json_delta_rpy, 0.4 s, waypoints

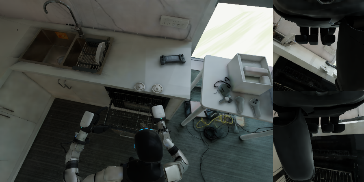R 395 -84 -45, 53 21 -82, -80 -19 -57, 95, tips -7 -54 199, -6 -168 207, 2 -81 117, 27 -85 123, 49 -87 125. L 310 204 138, 37 -85 -37, -82 -11 -56, 105, tips -30 -38 209, -28 -161 211, -24 -74 121, -47 -80 116, -69 -87 113. Camera 65 21 996, 43 0 -90, -4 -100 -1

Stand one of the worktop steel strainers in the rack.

{"right": {"position": {"x": 38.9, "y": -46.7, "z": 63.5}, "rotation": {"roll": 20.9, "pitch": 4.1, "yaw": -19.6}, "grip": 1.00, "thumb": {"thumb_x": 0.0, "thumb_y": -0.3, "thumb_z": 0.0}, "index": {"index_x": 0.0, "index_y": 0.3, "index_z": 0.0}}, "left": {"position": {"x": 0.0, "y": 0.0, "z": -0.1}}}
